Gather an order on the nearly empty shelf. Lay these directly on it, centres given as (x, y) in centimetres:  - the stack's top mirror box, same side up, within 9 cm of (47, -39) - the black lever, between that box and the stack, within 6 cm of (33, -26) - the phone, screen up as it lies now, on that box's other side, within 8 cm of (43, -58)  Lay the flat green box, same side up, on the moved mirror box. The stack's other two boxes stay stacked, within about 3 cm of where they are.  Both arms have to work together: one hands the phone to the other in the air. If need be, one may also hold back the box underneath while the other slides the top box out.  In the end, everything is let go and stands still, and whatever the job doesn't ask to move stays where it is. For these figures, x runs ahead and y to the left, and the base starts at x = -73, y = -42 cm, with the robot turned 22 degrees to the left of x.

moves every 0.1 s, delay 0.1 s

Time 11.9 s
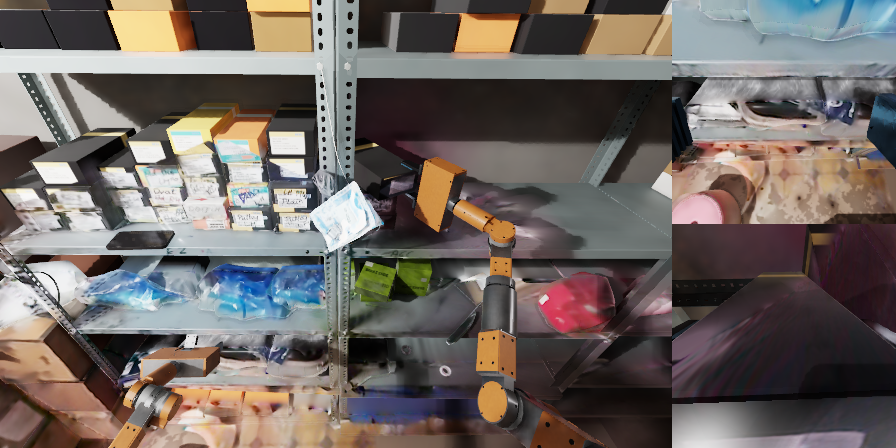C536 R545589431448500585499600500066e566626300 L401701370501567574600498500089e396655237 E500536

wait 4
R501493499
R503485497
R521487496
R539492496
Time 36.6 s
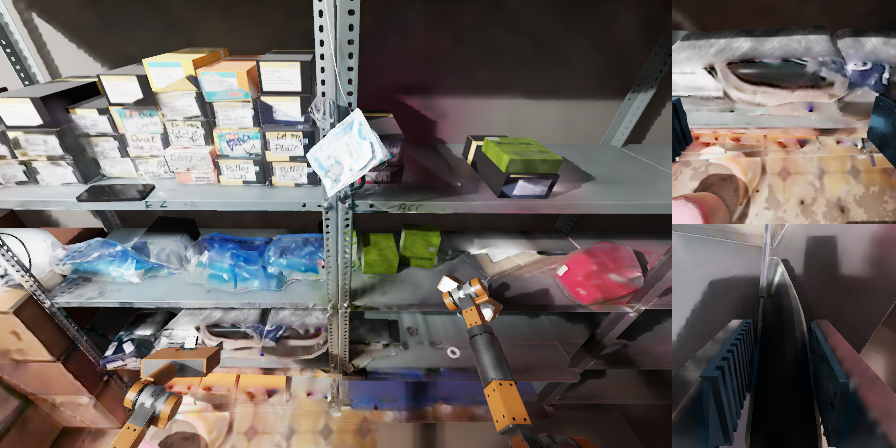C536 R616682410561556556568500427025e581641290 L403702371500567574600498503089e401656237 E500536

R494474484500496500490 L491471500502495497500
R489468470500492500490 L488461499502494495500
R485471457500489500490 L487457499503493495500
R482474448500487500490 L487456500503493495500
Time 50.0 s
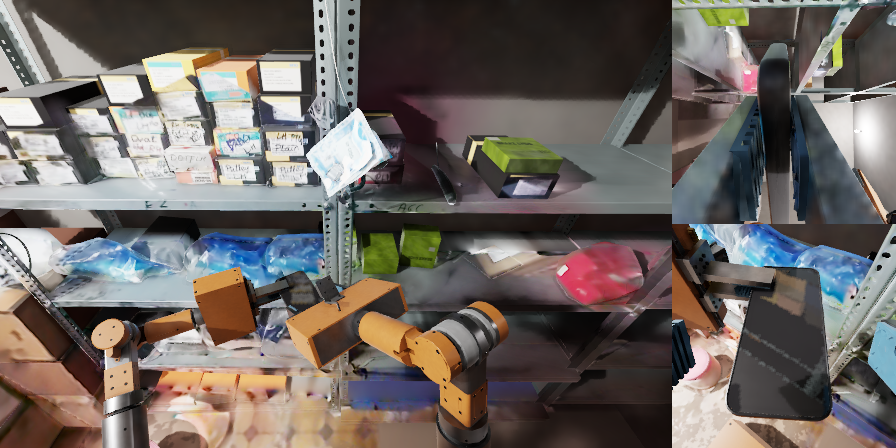C536 R490609341452556567582500558087e549640272 L474622358590500543500400501011e440648260 E500536

R494518509501504500500
R491523512500504500500
R491521513e510505500
R492516513e509503505
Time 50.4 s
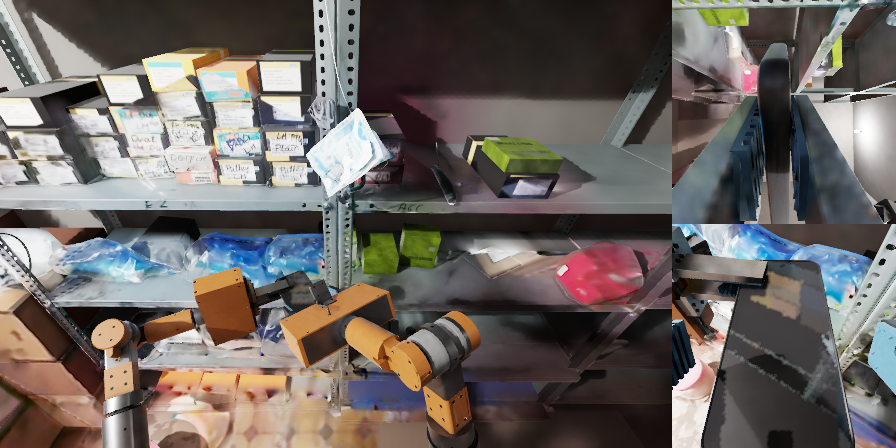C536 R487616345455555570584500554087e551642268 L474622358590500543500400501011e440648260 E500536

R494511512
R495509509
R497505505500501500460
R500502501500501500460
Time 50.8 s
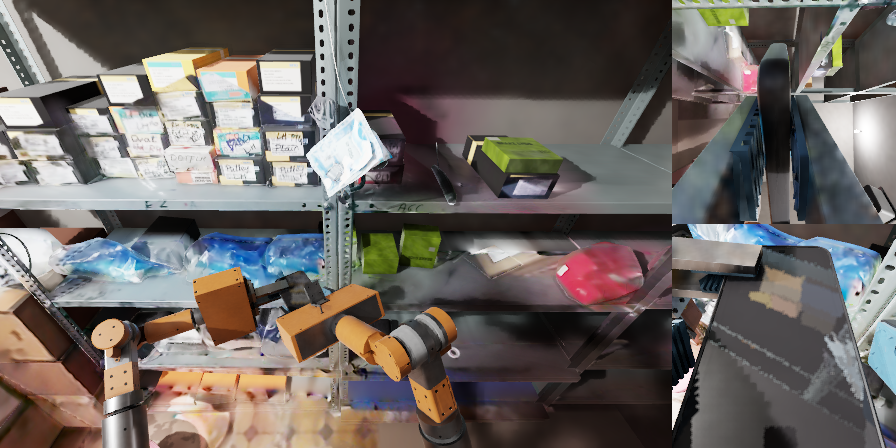C536 R485621350456556570585500553082e554643269 L474622358590500543500400501011e440648260 E500536

R500500500500500500460
R500500500500500500460
R500500500500500500460
R500500500500500500460
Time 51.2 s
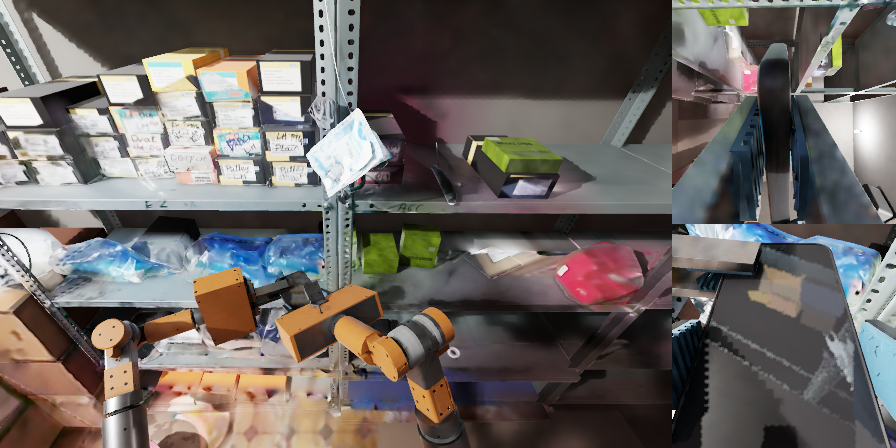C536 R484621350456556570585500553072e554643269 L474622358590500543500400501011e440648260 E500536

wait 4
L500501500500500500530
L500501500500500500530
L500500500500500501523
L500500500500500501510
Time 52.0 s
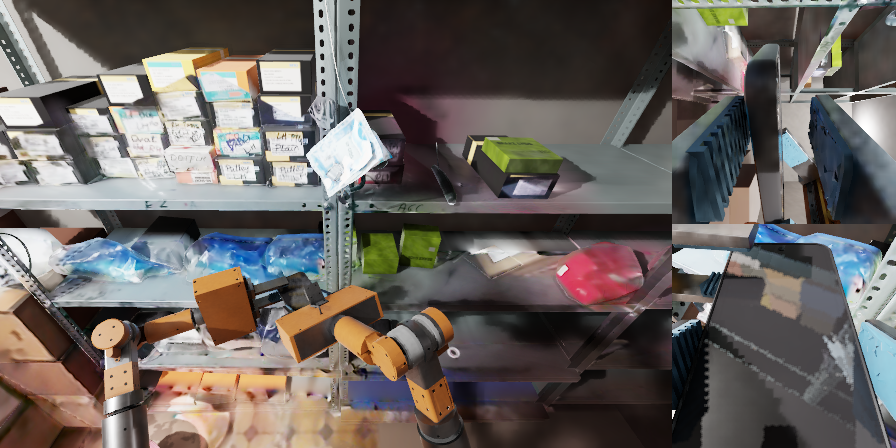C536 R484622350457557570585500553072e554643269 L474622358590500544499400501035e440648260 E500536

hold
hold
hold
R509501498 L490500498500500500512
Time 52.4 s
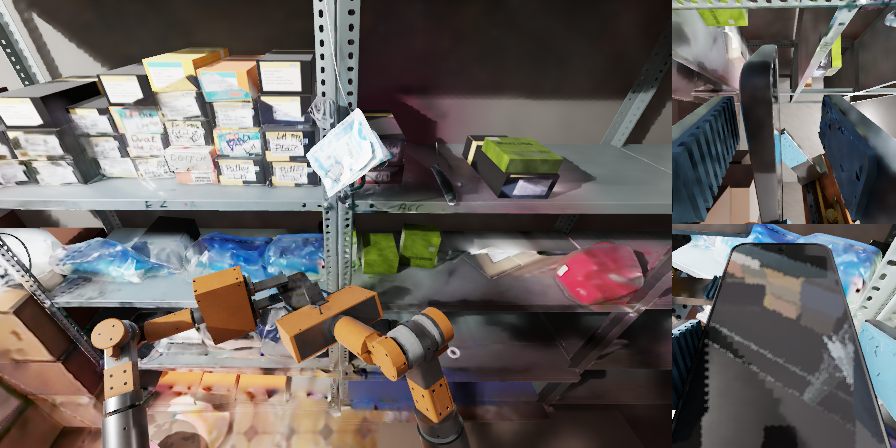C536 R484622350457557570585500553072e554643269 L474621358590500544499400501040e439649261 E500536

R518501496 L481500495500500500512
R535500494 L466501491500500500530
R550499491 L455501488500500500525
R557490496 L462502492500499501527
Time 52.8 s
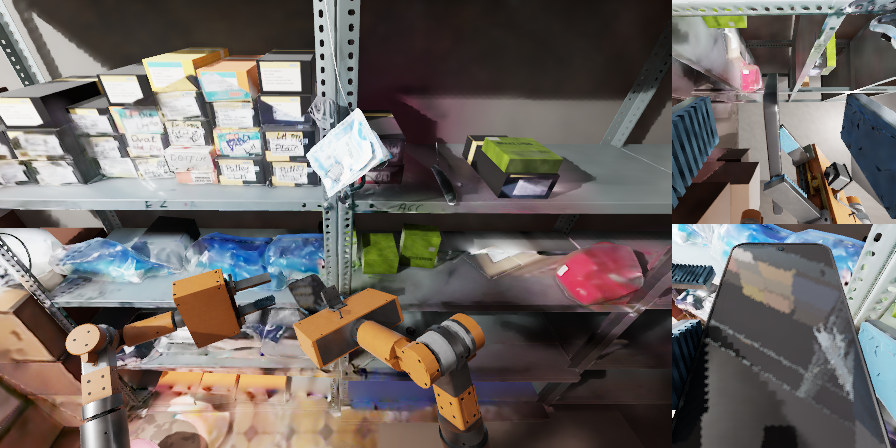C536 R495622347456557570585501553072e559645269 L464621355590499543499400500068e433650260 E500536

R559481501 L474502495500499501514
R559474505 L488501497
R558470507 L497501499
R558468508
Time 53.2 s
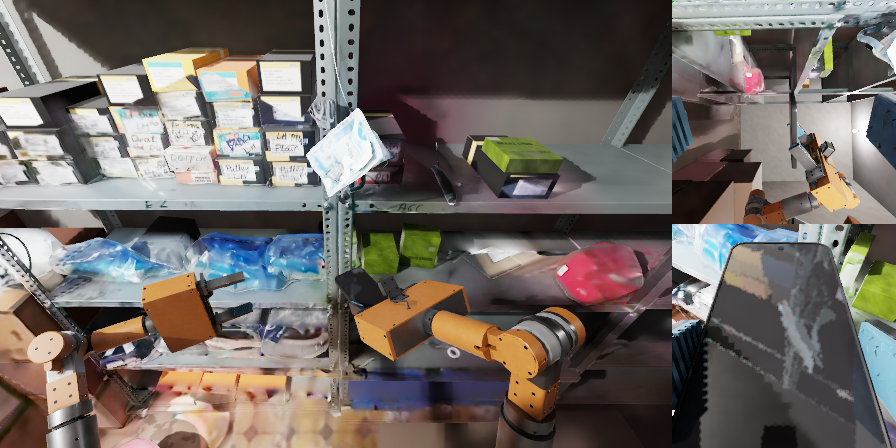C536 R521613347456557569585501553072e570645278 L454621353590499544500400500088e425652260 E500536

R558468508
R558469507501502501490
R559470507
R559472508501503500490
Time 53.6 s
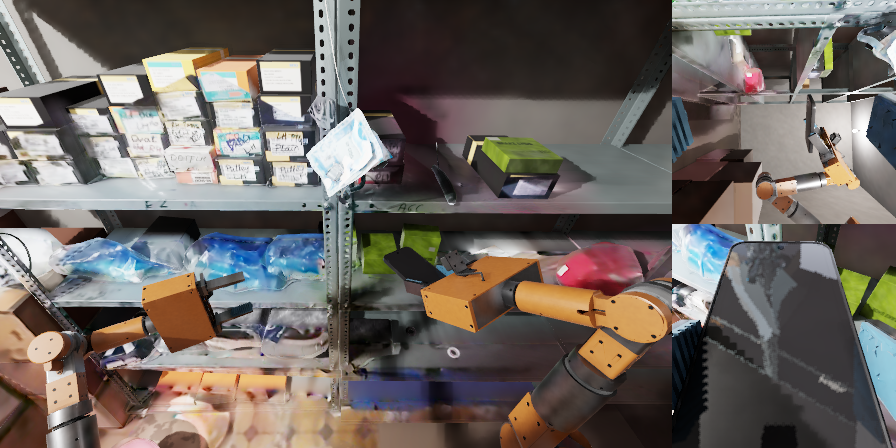C536 R546600350456557570585501552072e579636296 L454621353590499544500400500088e425652260 E500536

R560474510501504500490
R560479510501506500490
R561481510501507500490
R563485510500508500490
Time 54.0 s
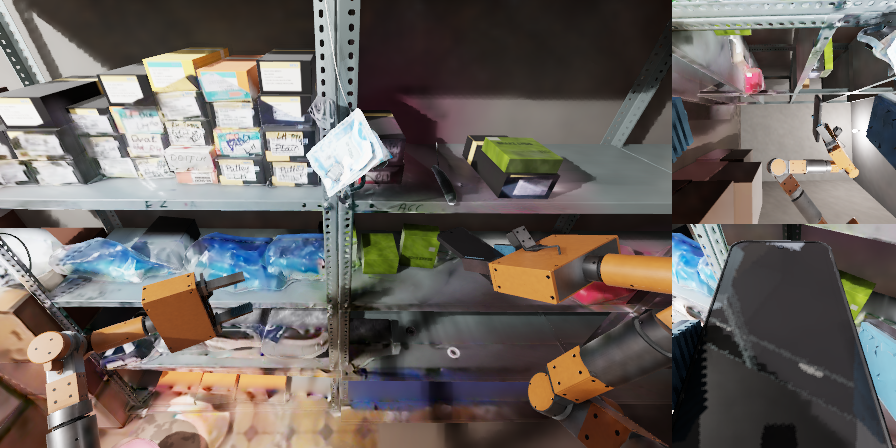C536 R571590354461556573588501547072e594626308 L454621353590499544500400500088e425652260 E500536

R564488512500510500490
R564491512500511500490
R564493511500511500490
R564493511500511500490
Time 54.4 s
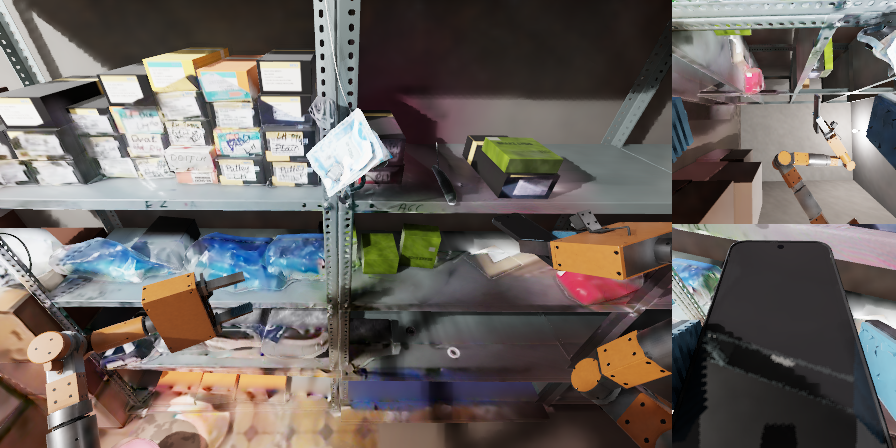C536 R599585360472556578594501533072e612621310 L454621353590500544500400500088e425652260 E500536

R564493512500511500490
R563493512500511500490e540494487
R563493511500511500490e539493486
R559495515499510500490
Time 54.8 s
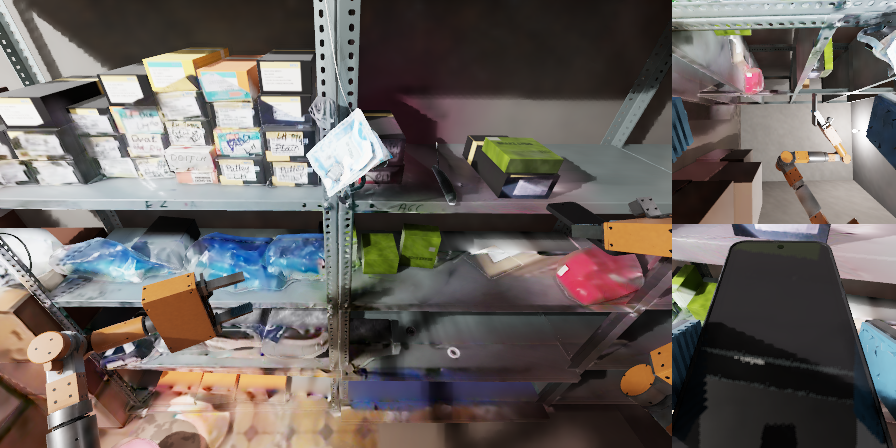C536 R626582366486556582599500517072e627618307 L454621353590500544500400500088e425652260 E500536

R552495520499509500490
R542496529500507500490
R534498537500505500490
R523501545499503500490
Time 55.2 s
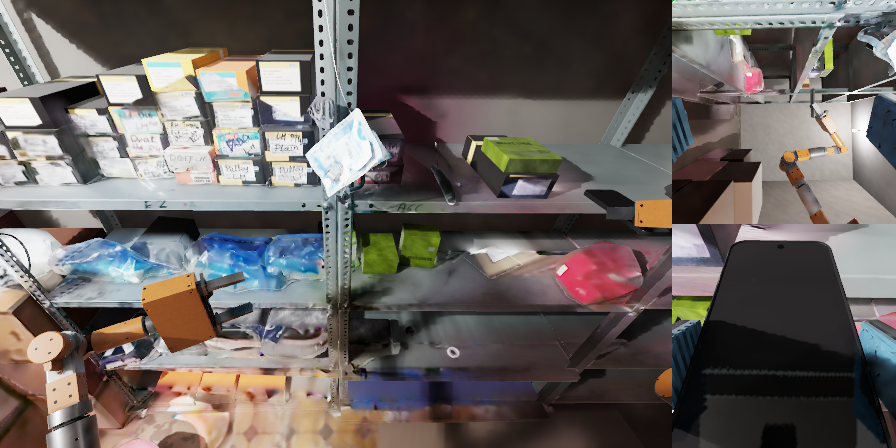C536 R648580377496556583600501504072e636614305 L454621353590500544500400500088e425652260 E500536

R515501552
R509501558e498485513
R504502562e496482515
R503502561
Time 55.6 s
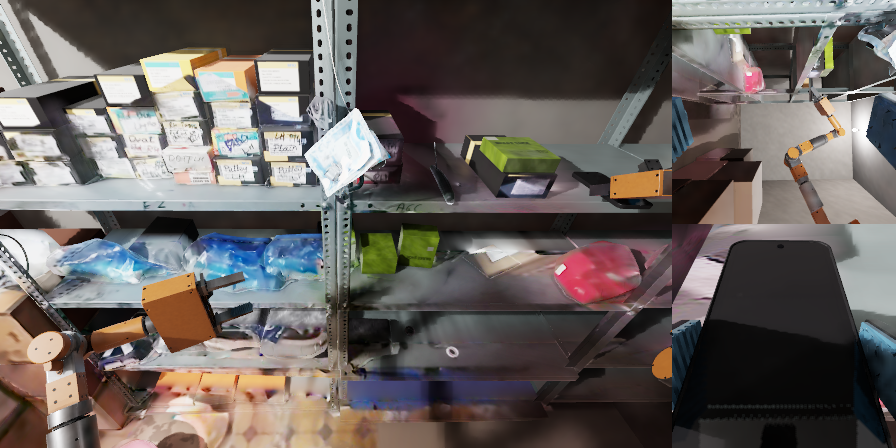C536 R654580402498556583600500502072e634608311 L454621353590500544500400500088e425652260 E500536

R503501560
R500510542
R499520522
R500519509
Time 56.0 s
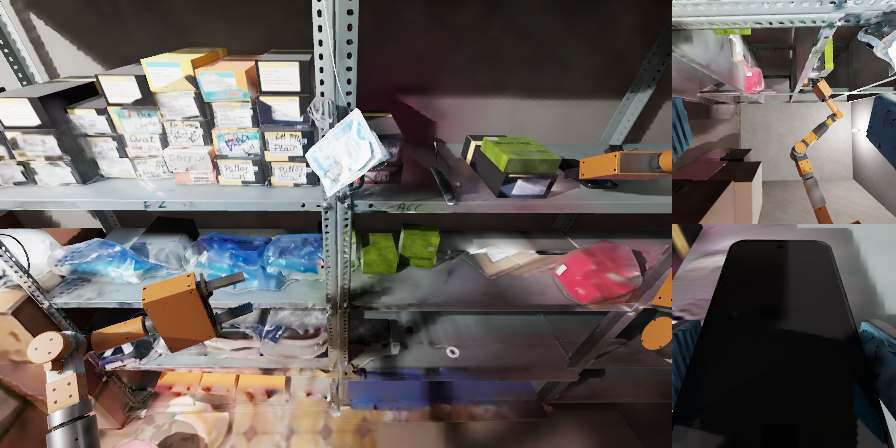C536 R655583423498556583600500502072e631601317 L454621353590500544500400500088e425652260 E500536

R499516501
R499510500
R500502500
hold
